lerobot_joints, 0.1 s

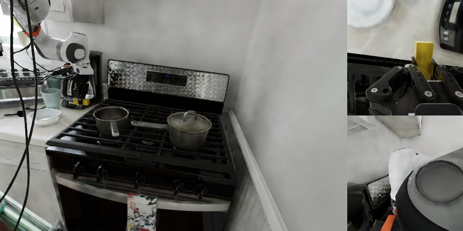R joints 25 21 -6 -115 7 136 80, 567 212 81, -3 8 -100, 91 41 1, 28. Camera -107 -603 480, 85 34 -41, 41 -91 10
{"j1.pos": 25.0, "j2.pos": 21.3, "j3.pos": -6.1, "j4.pos": -114.8, "j5.pos": 7.2, "j6.pos": 135.7, "j7.pos": 80.4, "grip.pos": 32}

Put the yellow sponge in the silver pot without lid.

{"j1.pos": 22.3, "j2.pos": 14.6, "j3.pos": -7.6, "j4.pos": -119.8, "j5.pos": 7.4, "j6.pos": 131.8, "j7.pos": 76.8, "grip.pos": 0}
